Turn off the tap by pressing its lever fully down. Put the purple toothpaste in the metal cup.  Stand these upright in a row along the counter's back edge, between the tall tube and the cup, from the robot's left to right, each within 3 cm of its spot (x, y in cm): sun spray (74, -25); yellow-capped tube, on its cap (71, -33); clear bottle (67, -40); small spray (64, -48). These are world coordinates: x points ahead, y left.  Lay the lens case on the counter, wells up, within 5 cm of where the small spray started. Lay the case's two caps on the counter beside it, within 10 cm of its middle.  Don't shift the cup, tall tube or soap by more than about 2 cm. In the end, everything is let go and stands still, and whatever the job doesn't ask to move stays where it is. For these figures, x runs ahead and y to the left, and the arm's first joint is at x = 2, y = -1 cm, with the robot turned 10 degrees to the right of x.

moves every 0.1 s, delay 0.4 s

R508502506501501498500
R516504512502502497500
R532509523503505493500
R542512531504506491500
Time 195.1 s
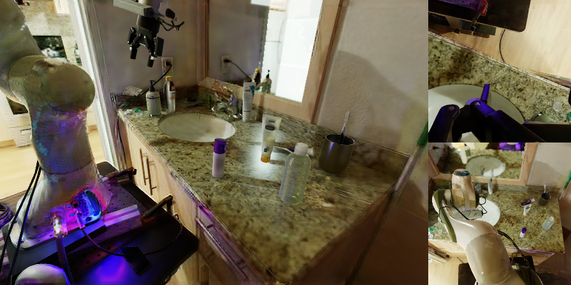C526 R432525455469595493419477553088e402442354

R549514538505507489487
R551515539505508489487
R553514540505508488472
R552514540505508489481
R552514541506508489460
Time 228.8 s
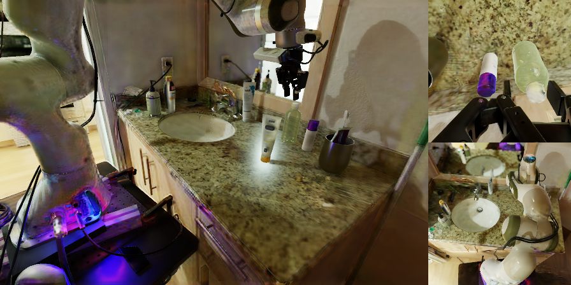C526 R568548437523597507471500596047e456456369

R469499470500527500505
R472498473500525500506
R475498474500522500500
R482499481500516500500
R487500487500511500500
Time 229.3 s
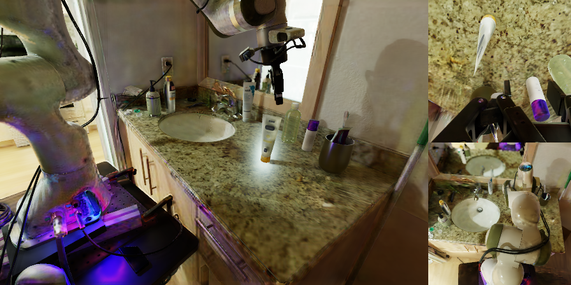C526 R552547421523597495521500598049e438446371

R495500496500505500500
R498499498
hold
hold
hold
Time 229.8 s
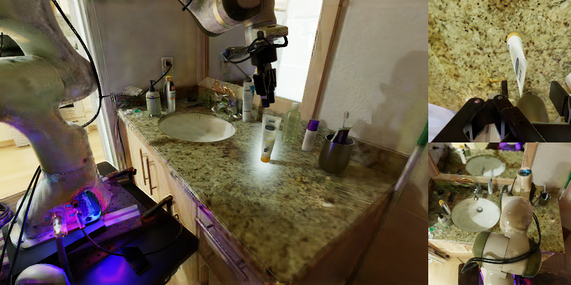C526 R542547411521597488550500586052e426443373

hold
R503509500500501500487
R505519499500502500487
R509531499500502500485
R510535498500501500494
R509527497500501499495
R506519497
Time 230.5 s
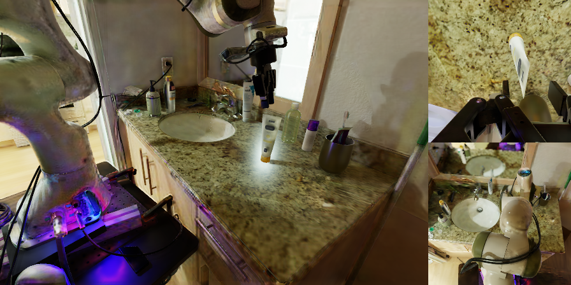C526 R542548411521597487551500586045e427443373

R503507499500500499466
R501503501500500500466
R502500501500500500469
R501501500500500500478
R501501501500500500488
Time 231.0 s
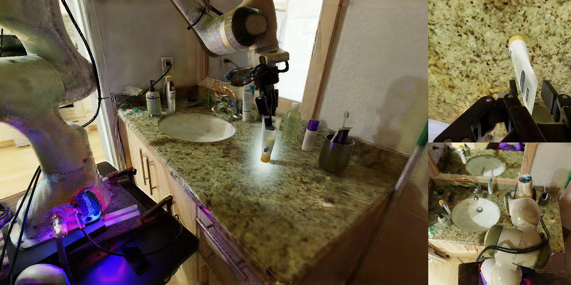C526 R546562409520597487553500585033e437446370

R501501501500500500493
R501494501500500500493
R500486500500500500493
R499480500
R498478500
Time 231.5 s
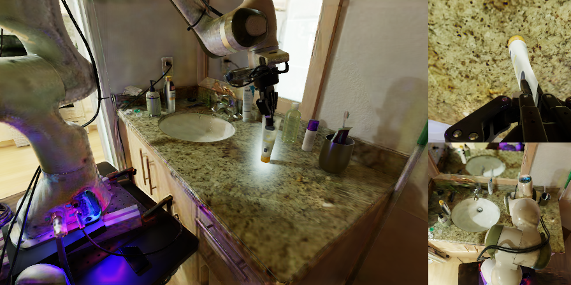C526 R546562409521597487553500585007e437446370

R499489500
R500496500
hold
hold
hold
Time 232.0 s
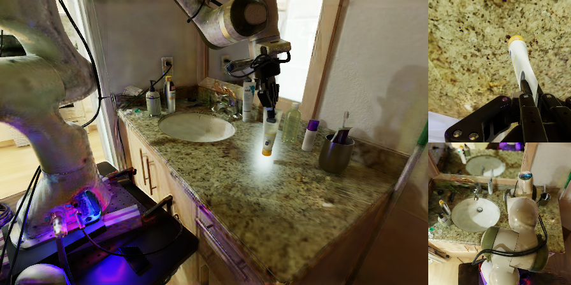C526 R546555410521597487553500585007e434445371

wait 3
R498500509500497500493
R496499517500495500493
R494499535500491500493
R494499546500488500493
R499500558500485500493
R504500559499483500493
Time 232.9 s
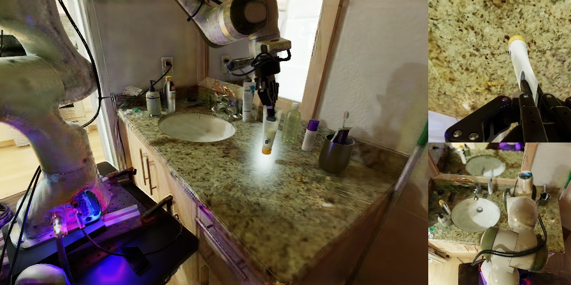C526 R546555412521597488550500586007e434445371

R518500558499483501493
R527499555499483501493
R540499550500483500493
R544499545500484500493
R545502536499485500493e540535520
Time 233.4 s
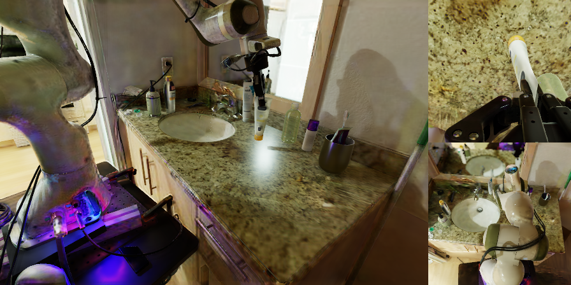C526 R544554439524597494526500597007e442449374

R544504530498487500493e535537524
R527514518499492500493
R512523507499497500493
R503522499
R501514501
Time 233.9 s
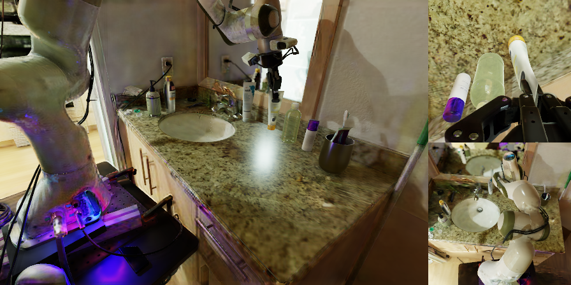C526 R564554462524597502495499600007e464463379

R500505500
R500503500
R500502500
R500502500
hold
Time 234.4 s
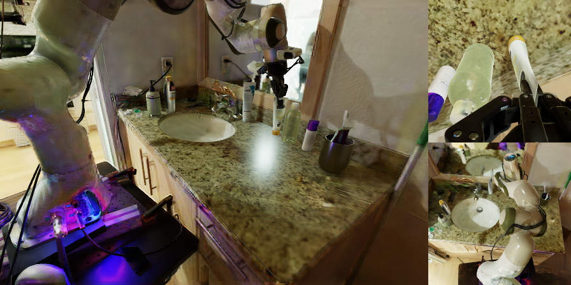C526 R569562466524597503490500600007e470471383

hold
hold
hold
hold
R500501500500500500518
R500501500500500500518
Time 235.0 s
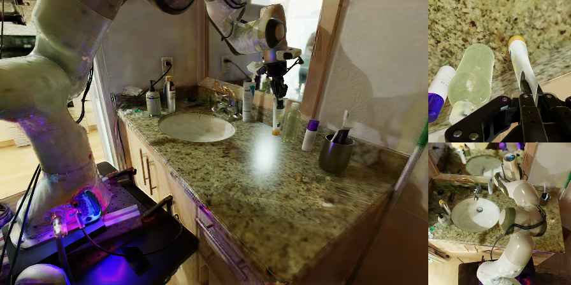C526 R569562466524597502490500600007e470471383

R500501500500500500517
R500499501500500500509
R500498501
hold
R499490500
R497482500
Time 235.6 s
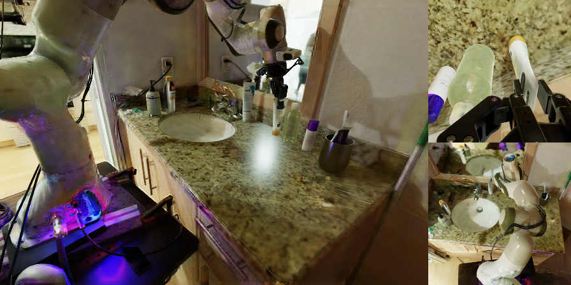C526 R569562466524597502490500600025e470471383

R489467501
R482458504
R463471515
R449489524
R442501530
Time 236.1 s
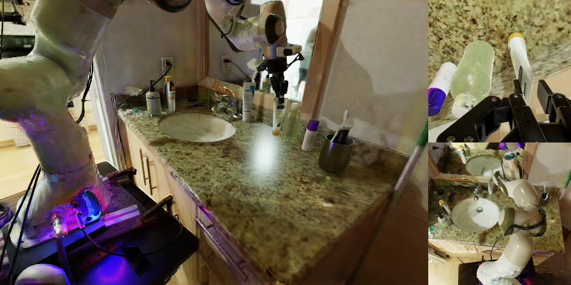C526 R568557466525597502491500600025e468469383

R445497528
R446494526
R445496527e472485510
R445497528501500500505e473487511
R445496528501500500505
